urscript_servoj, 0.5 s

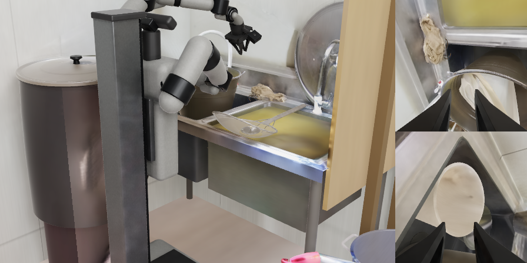R joints -52 -24 -81 -84 -12 43 -25, 317 411 359, 29 73 -61, 59 37 72, 31. L joints -120 25 -93 -81 35 36 -57, 517 62 546, 40 7 -91, -91 10 -40, 25. Camera -1024 -1238 954, 66 67 -36, 71 -70 0
servoj([-0.9082, -0.4120, -1.4051, -1.4687, -0.2158, 0.7470, -0.4375]) # right
rq_move(169) # right
servoj([-2.0928, 0.4419, -1.6145, -1.4068, 0.6029, 0.6369, -1.0031]) # left
rq_move(185) # left

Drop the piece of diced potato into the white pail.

servoj([-0.9045, -0.4087, -1.4051, -1.4687, -0.2158, 0.7538, -0.4375]) # right
rq_move(182) # left
